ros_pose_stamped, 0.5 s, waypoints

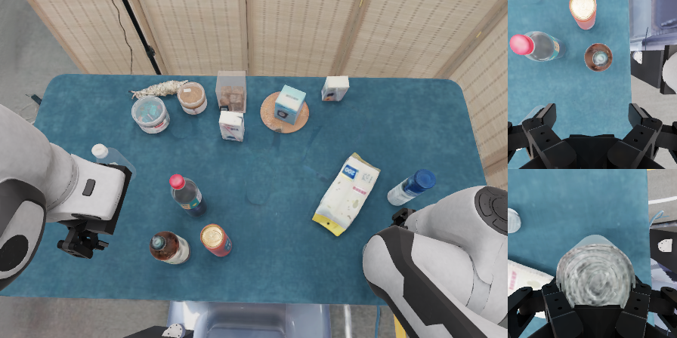R 346 -316 142, -2 2 -100, -100 9 2, 61. L 321 247 310, -3 1 -100, -100 3 3, 85. Camera 235 -28 840, 36 5 -93, 10 -99 -1
right_pose: {position: {x: 0.3459, y: -0.3165, z: 0.1416}, orientation: {x: 0.675, y: -0.738, z: -0.014, w: 0.002}}
right_gripper: {position: 0.0605}
left_pose: {position: {x: 0.3213, y: 0.2474, z: 0.3103}, orientation: {x: 0.697, y: -0.717, z: -0.016, w: 0.006}}
left_gripper: {position: 0.0849}

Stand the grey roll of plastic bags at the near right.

right_pose: {position: {x: 0.3444, y: -0.3206, z: 0.1116}, orientation: {x: 0.680, y: -0.733, z: -0.001, w: 0.001}}
right_gripper: {position: 0.0210}
